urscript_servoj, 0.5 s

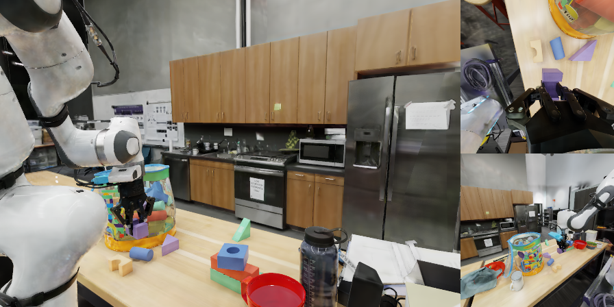R joints 21 -19 5 -159 -1 140 129, 337 162 154, 2 -3 -100, 98 -22 2, 31. Camera -173 -478 490, 86 50 -14, 50 -87 -3
servoj([0.3739, -0.3402, 0.0960, -2.7777, -0.0125, 2.4464, 2.2583])
rq_move(165)

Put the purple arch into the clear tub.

servoj([0.4547, -0.3779, 0.0526, -2.4883, 0.0092, 2.1194, 1.8307])
rq_move(255)
